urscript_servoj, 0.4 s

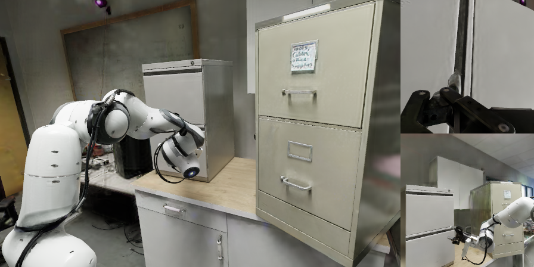R joints 5 15 -2 -114 135 108 -72, 733 196 335, 64 70 32, -42 -3 90, 88. Camera -171 -562 602, 80 54 -24, 55 -83 -6
servoj([0.0869, 0.2695, -0.0384, -1.9971, 2.3572, 1.8923, -1.2610])
rq_move(1)

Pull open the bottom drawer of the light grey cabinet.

servoj([0.0868, 0.2784, -0.0359, -1.9824, 2.3720, 1.8839, -1.2807])
